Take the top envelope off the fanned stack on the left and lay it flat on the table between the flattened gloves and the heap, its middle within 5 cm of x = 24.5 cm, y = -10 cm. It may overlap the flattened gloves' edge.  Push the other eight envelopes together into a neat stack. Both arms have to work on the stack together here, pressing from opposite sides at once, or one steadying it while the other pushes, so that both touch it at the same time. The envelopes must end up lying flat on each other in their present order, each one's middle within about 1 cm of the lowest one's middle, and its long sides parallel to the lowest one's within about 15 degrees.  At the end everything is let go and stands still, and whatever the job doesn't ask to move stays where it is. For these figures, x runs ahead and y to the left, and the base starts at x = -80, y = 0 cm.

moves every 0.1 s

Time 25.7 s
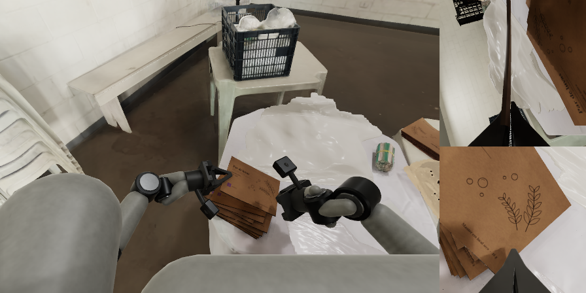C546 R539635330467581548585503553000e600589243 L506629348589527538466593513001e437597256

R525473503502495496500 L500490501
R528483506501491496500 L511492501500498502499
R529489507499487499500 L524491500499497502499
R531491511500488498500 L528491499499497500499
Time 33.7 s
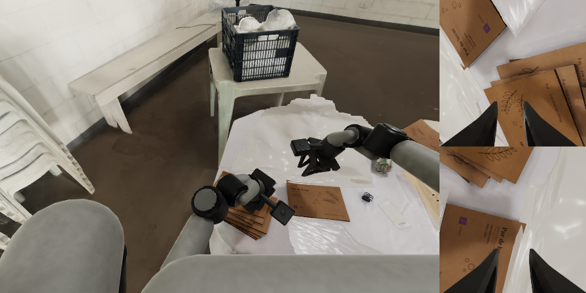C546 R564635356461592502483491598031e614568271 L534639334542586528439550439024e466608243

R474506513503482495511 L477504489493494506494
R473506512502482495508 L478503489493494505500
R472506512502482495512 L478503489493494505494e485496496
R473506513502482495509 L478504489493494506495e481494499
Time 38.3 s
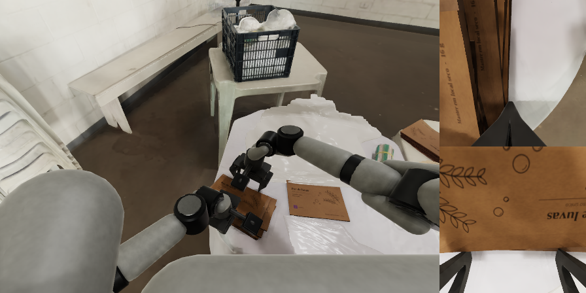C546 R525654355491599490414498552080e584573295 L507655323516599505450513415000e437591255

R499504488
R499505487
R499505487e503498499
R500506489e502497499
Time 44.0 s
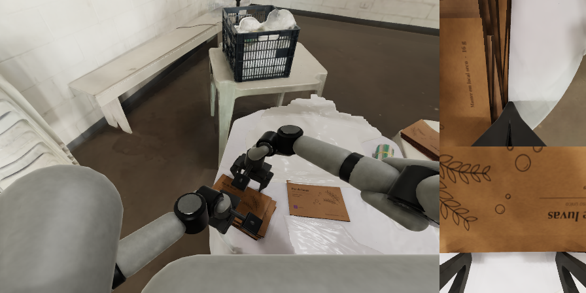C546 R526655356492599488414499552081e583572296 L507656323516599505449513415000e435589257

R495502490
R496503492
R497502493
R497502492
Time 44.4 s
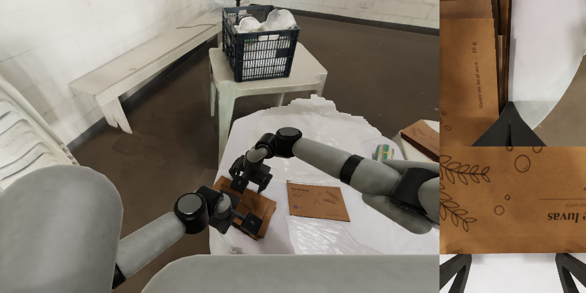C546 R525655354492599489415499552081e584573295 L507656323516599505449513415000e435589257

R496502492
R497502493
R496502494
R496502494
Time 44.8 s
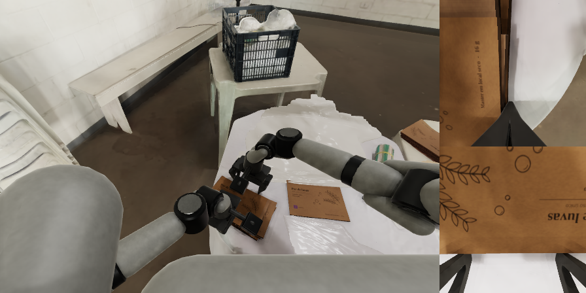C546 R525655354492599489415499552081e585573295 L507656323516599505449513415000e435589257

R496502494
R497502494
R497502495
R497502495
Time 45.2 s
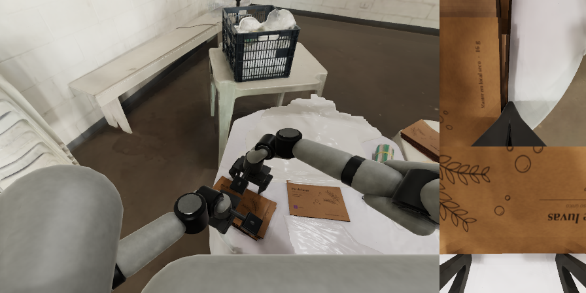C546 R525655353492599489415499552081e585573295 L507656323516599505449513415000e435589257

R497502496
R498502496
R498501496
R498501496
R498501496
R498501496
R498501496
R498501496
R498501496
R497501496
R498501496
R499500500 L500499499
R500498504 L499498498
R503495509 L497496495
R506492514 L496495492
R509481516501501500489 L496487490
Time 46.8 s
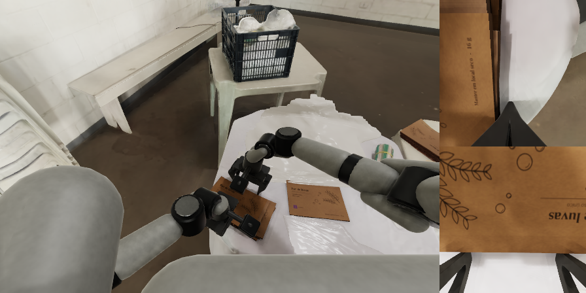C546 R524655353491599486414500551078e584572296 L505655321515599505450512414000e433588256

R511470517502502499489 L498477491e485482505
R518474510503502500488 L490480502498492498500e486483507
R525484503504502501495 L479488517498485498500
R531494495503503501491e528486489 L475492526499481497500
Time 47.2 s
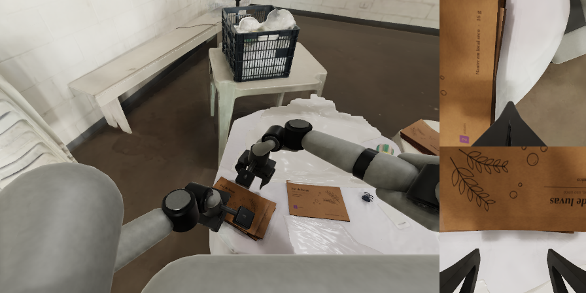C546 R529648352489598487414497551063e590569294 L500650323516599504462510408000e429584257

R531498491502503501494e527486488 L479494520497481496500
R528495492503502501492 L479495517496481496500e496495502
R527492496504502501495 L479494518497482496500e496495504
R527494493503502501492 L476494521498482497500
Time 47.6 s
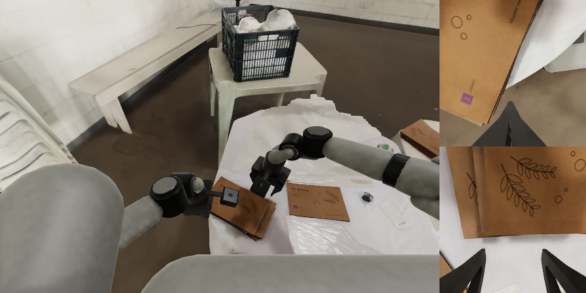C546 R537648346486598488414495552052e600565289 L491649330521598503488506401000e428583258

R527496491502502501495 L476493523498481497500
R527496491503502501491 L482496519497481496500
R526495491503502502494 L486497518496481496500
R523495489503502502490 L492497518496481496500
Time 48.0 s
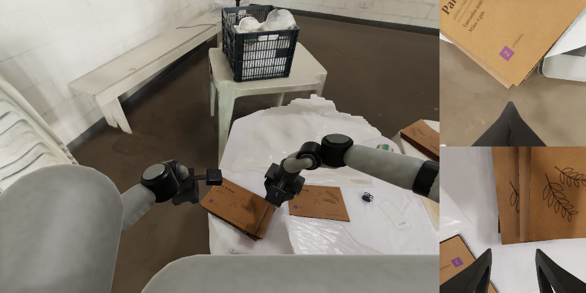C546 R545648339483598489415491553040e607561283 L482648337523597505516501401000e430585259

R521497487503501502493 L496497519497481496500e510506511
R513498487503501502488 L502496519497482495500e513507513
R509498490503502501492 L503495521498482496500
R503497491503502501487 L509496520498481496500
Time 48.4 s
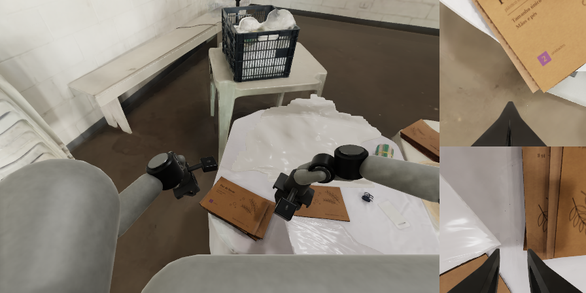C546 R547649330479597489416488553024e612558277 L482649344527596505542493409000e436589263

R500497491504501502491 L512497520498481496500
R498498491504501502488 L512497522498482496500
R496499491504501501493 L512498521498482496500
R499498499503501500500 L508496515500489498500
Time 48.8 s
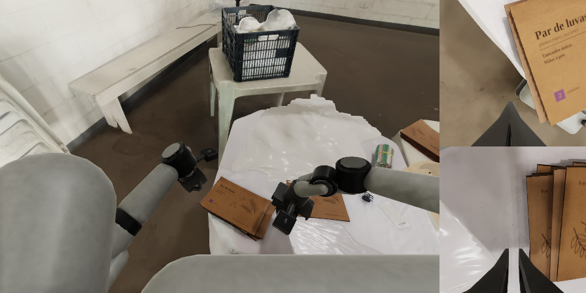C546 R544649323475596490417484554009e614558274 L486650349531595507562486422000e445593269

R499498502503501500491 L507498511500489498500
R499498503504501501491 L505502510499487498500
R498499500504501501500 L506503509499488498500
R499501503503501500500 L507503505500491498500
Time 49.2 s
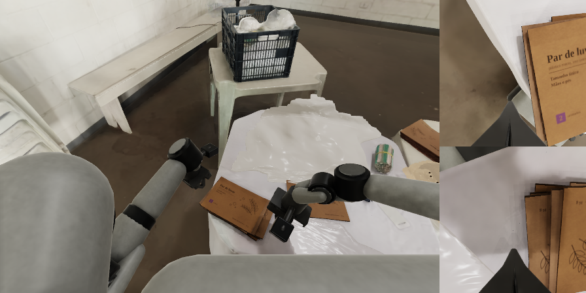C546 R542651319473596490418483554000e615558273 L489651352532594510572483433000e451595271

R500501509504501500500 L504504503500492499500
R499501512504501501500 L503506501499492499500
R497501511503501501500 L503505501499492499500
R498502510503501501500 L503504502500493499500
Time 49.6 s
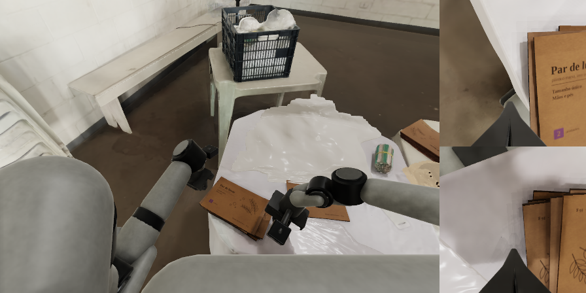C546 R540652319472596491418481555000e614560273 L490654352532594511577480440000e456598271

R499500512504500500500 L502503501500494499500
R502499512504501500500 L500501501500496500500
R503497512504501499500 L498499502
R504497512503501499500 L498497503
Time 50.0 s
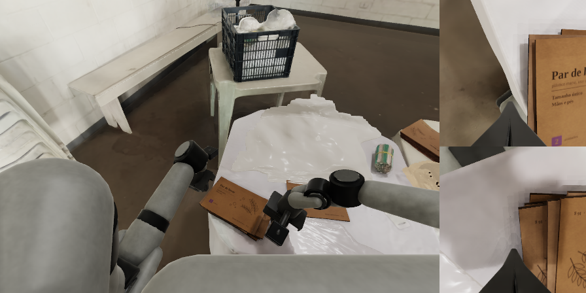C546 R539653319471595492419480555000e614561273 L491655352533594511580479444000e458599270

R505497511503500499500 L498497502
R504496511503500499500 L498497502
R504496511503500499500 L499497502
R504497509 L499498502
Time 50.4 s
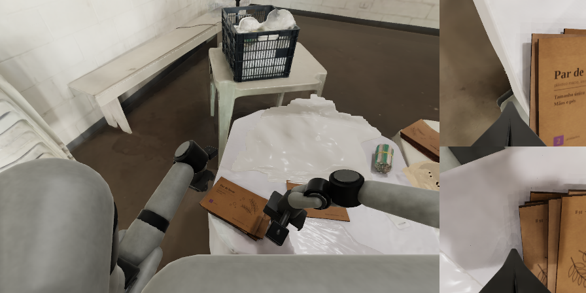C546 R539653319471596492419480555000e614561273 L491655352532594512580480444000e458599270

R503497507 L499498501
R501497506
R501497504
R500498502
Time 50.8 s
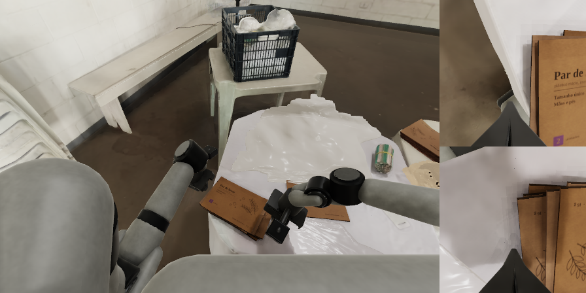C546 R540653321472596494419480554000e614561273 L491655353532594512581480444000e458599270

hold
hold
R500500502 L501499498
R500502504 L503499496
R500504503 L507499495
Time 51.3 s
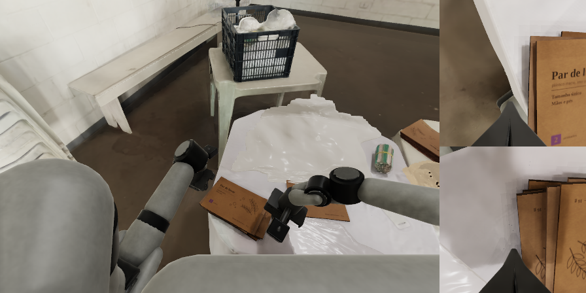C546 R540653322472596494418480554000e613561273 L491654353532594513581480445000e458599270

R499506501 L510500493
R499505499 L513500492
R498504499 L513501492
R495502500 L513500493
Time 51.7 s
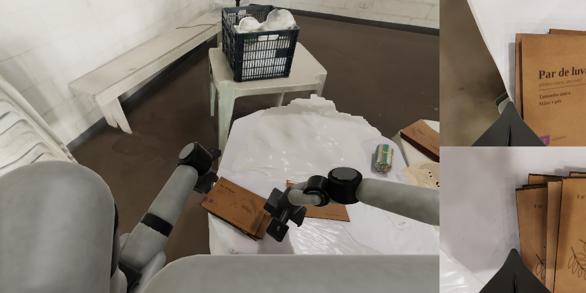C546 R540655323472596495418479554000e613562274 L494654350531594513581481445000e459600268

R492502502 L513500492
R491501503 L511500493
R492502503 L508500495
R495502501 L505500497
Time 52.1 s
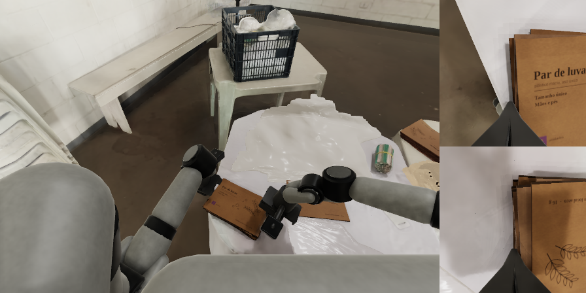C546 R537655325471595495418478554000e611564275 L496654349531594513581481445000e460601268

R495501501 L505500498
R495501501 L505500498
R495501501 L505500498
R493501500 L505500497
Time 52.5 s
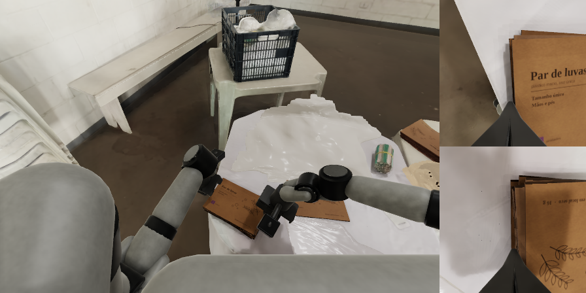C546 R535655326471596495418478553000e610565276 L496654349531594513581481445000e461601268

R493502499 L504500498
R495502499 L503500498
R497502498 L502500499
R497502497 L502500499
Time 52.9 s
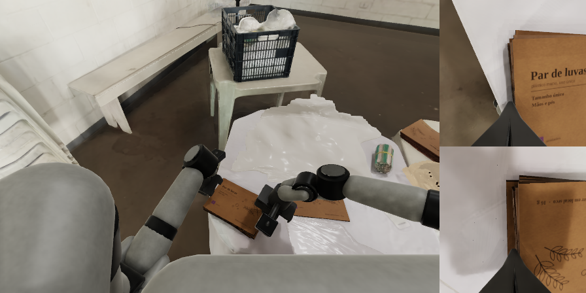C546 R534655326472596495418479553000e610566276 L497654349531594513581481445000e461601268

R497501497 L502500499
R497501497 L502500499
R498501497 L502500499
R497501497
R497501497 L502500499
R497501497
R497501498
R497501498
R497501497
R497501497
R500499498 L500499500
R504496499 L498499501
R507497497 L498500501
R508499495 L497500501
R505500496 L494500503
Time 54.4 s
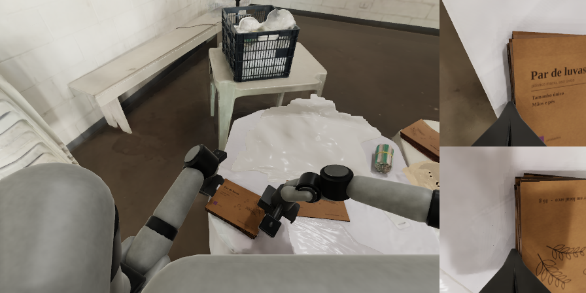C546 R537655325472596495418479554000e611565276 L498654348533594512580479444000e461601267

R503502496 L493501503
R501503497 L493501503
R499504498 L493501502
R498504499 L495501501
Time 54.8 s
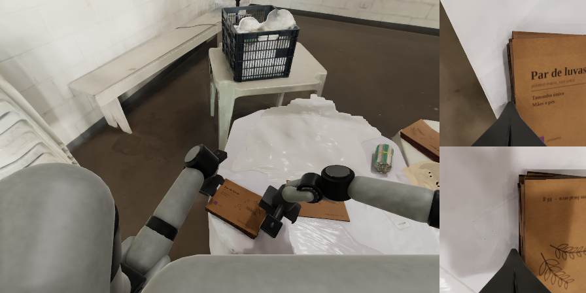C546 R537655325472596495418479554000e611564276 L498654348533594512580479444000e461601267

R497502499 L497500500
R497501499 L499500499
R498501499 L500500498
R499501498 L502500497
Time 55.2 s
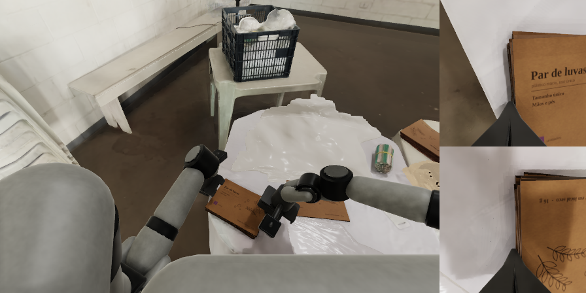C546 R536655326472596495418479554000e610565276 L498654348533594513580480444000e461601267

R499501498 L504500496
R499501499 L503500497
R499501498 L503500497
R499501498 L502500497
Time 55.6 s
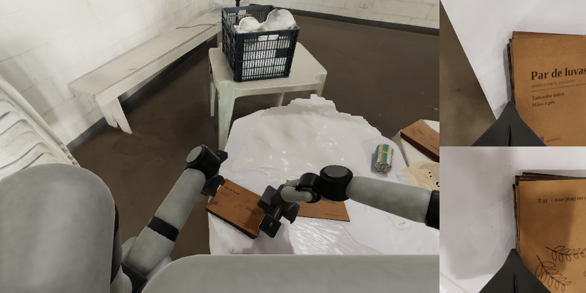C546 R536655326472596495418479554000e610565276 L498654348531594513581481444000e462601267

L502501497
L502501497
R499500499 L502500497
R499500498 L502500498
L502501498
L502500498
R499500499 L502500498
R498500499 L502500498
R499500499 L502500498
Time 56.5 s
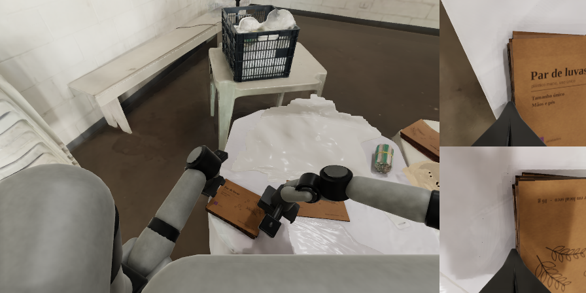C546 R536655326472596495418479554000e610565276 L498654348531594514581482445000e462601267

L502500499
R499501498 L502500499
L502500499
hold
L502500499
R499500498 L501500499
R505500495 L500500500
R510501491 L499500500
R514500489 L494499503
R517499489 L487498507
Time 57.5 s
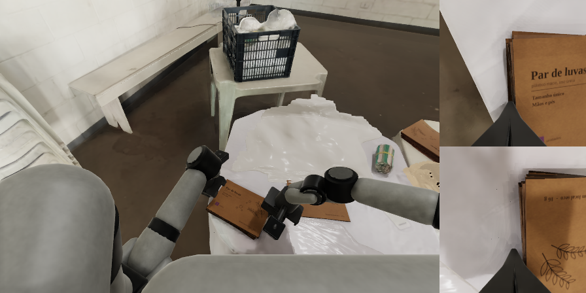C546 R539655324471596495419479554000e612563274 L500654347533594512580479444000e461601267

R514491491502500500500 L481490512503500500500
R509483492505500500500 L474482516507499502500
R508474493510500499514 L474470518513498503514
R511470495513500499514 L481462517517499502514
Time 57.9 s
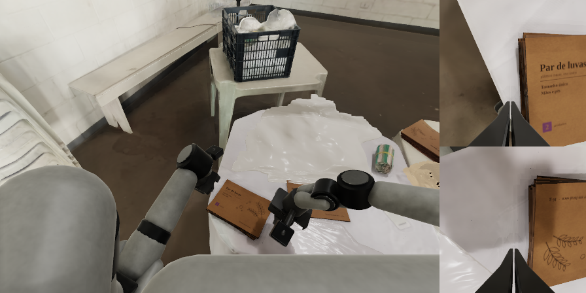C546 R542648321471595504419473552007e617556270 L496648349535592520579482442007e458601264

R511468497515500499530 L484462514518499502530
R510469498515501499520 L483466512517498503519
R506481497508500499511 L486478510511498503510
R505493498 L487488509506498504500
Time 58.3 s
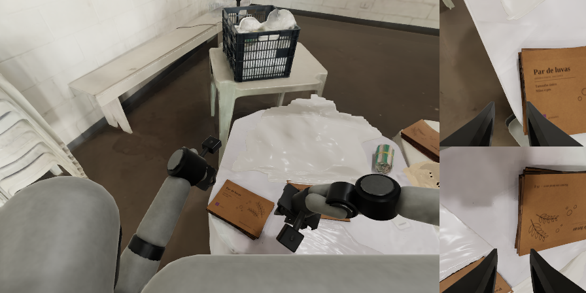C546 R543639321471594519419465547031e621547265 L494639350535587533579491440030e458603258

R504500499 L487493510503498504500
R504500499 L488493510503498503500
R504500499 L488492510503498503500
R504500499 L489492510503499503500
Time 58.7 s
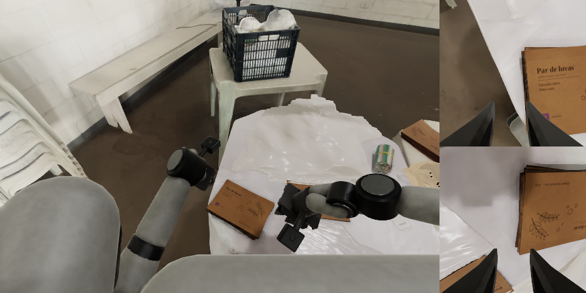C546 R544639321471594519419465547031e621547265 L493639351534588534580492440030e457603258

R502500499 L491493509503499503500
L494496505
L497498502
L498499501
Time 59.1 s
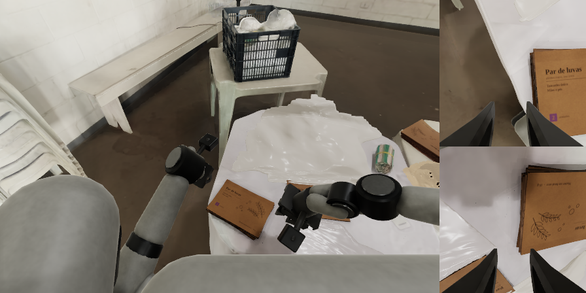C546 R544639321471594519419466547031e621546265 L491638352532588536580495441030e457603258

hold
hold
hold
hold
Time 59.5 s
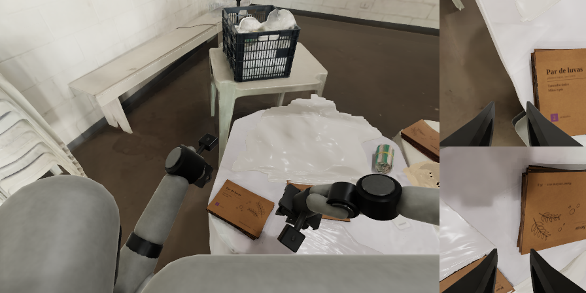C546 R544639321471594519419466547031e621546265 L491638352532588536580495441030e457603258

hold
hold
hold
hold
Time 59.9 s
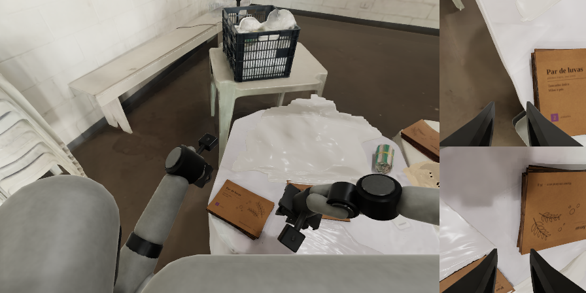C546 R544639321471594519419466547031e621546265 L491638352532588536580495441030e457603258

hold
hold
hold
hold
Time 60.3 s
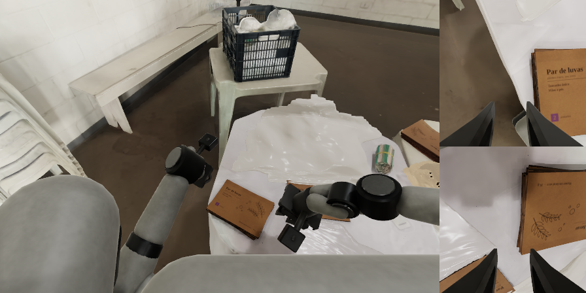C546 R544639321471594519419466547031e621546265 L491638352532588536580495441030e457603258

done
